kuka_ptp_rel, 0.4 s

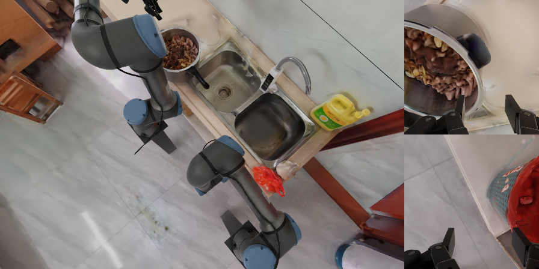R joints -3 -165 -114 4 77 21, 217 6 341, 23 -11 -97, 88 -41 25, 66. L joints -23 -95 -98 -94 69 -76, 390 717 956, 23 -40 -89, 60 78 -19, 47. Camera 27 -29 1819, 14 17 -97, 76 -65 0

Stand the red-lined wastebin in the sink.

R: PTP_REL {A1 -7.79, A2 -7.22, A3 4.79, A4 4.37, A5 -0.41, A6 -7.83}
R: GRIP(66.0)
L: GRIP(48.1)
